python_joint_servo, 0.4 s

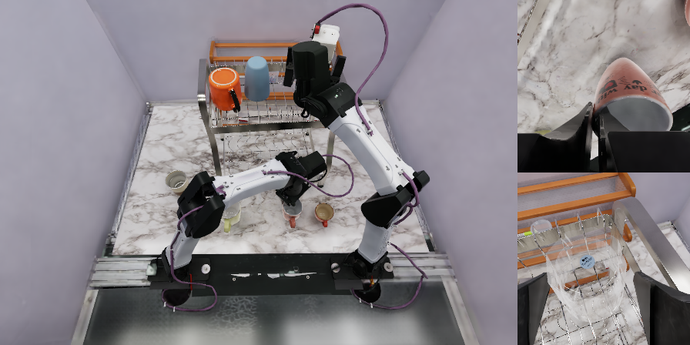R joints 37 109 127 -36 52 13, 465 -116 404, 93 -28 -22, -28 -96 2, 87. L joints -61 119 102 -60 -3 -13, 209 -60 84, 16 -16 -97, -74 -67 -1, 8. Camera -113 42 855, 49 -1 -87, -1 -100 0
right.servo_j([0.640, 1.897, 2.209, -0.630, 0.901, 0.228])
right.gripper.move(0.087)
left.servo_j([-1.060, 2.081, 1.781, -1.052, -0.046, -0.230])
left.gripper.move(0.008)

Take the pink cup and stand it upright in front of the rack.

right.servo_j([0.606, 1.945, 2.255, -0.620, 0.870, 0.213])
right.gripper.move(0.088)
left.servo_j([-1.062, 2.105, 1.779, -1.035, -0.051, -0.243])
left.gripper.move(0.000)
